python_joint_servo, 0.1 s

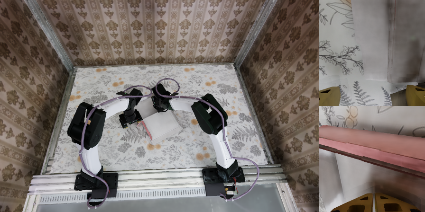R joints 37 127 83 -11 5 100, 437 9 14, 51 28 -81, -74 -34 -58, 0. L joints -28 109 70 -51 0 -54, 293 147 27, -1 1 -100, 43 -90 -1, 56. Camera -146 25 935, 52 -3 -86, -5 -100 1
right.servo_j([0.652, 2.214, 1.450, -0.188, 0.092, 1.739])
right.gripper.move(0.000)
left.servo_j([-0.494, 1.898, 1.225, -0.897, -0.002, -0.939])
left.gripper.move(0.056)

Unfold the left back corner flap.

right.servo_j([0.654, 2.224, 1.424, -0.243, 0.096, 1.738])
left.servo_j([-0.480, 1.921, 1.253, -0.905, -0.007, -0.930])
